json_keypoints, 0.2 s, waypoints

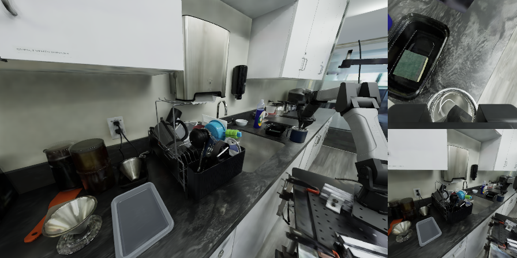R 297 -481 113, 29 -48 -83, -85 -53 0, 19. Camera 126 618 410, 74 -57 -35, -61 -79 -1
{"arm": {"points": [262.1, -423.7, 212.1, 314.1, -470.4, 112.5, 280.5, -491.1, 112.6]}}

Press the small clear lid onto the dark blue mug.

{"arm": {"points": [268.0, -431.8, 258.4, 321.7, -480.4, 160.5, 286.5, -501.8, 160.5]}}
